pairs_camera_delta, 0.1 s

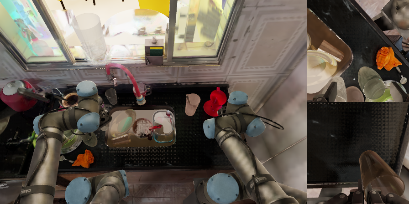R 394 208 985, 12 72 68, 99 -12 -5, 7. L -289 142 947, -10 65 76, -69 51 -52, 88. Camera 1179, -2 -55 -84

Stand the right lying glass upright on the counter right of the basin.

R: position x=+1 y=+4 z=+5 rotation rx=+0.3 ry=+0.4 rz=-0.3 grip=-6 | L: position x=+0 y=+0 z=+0
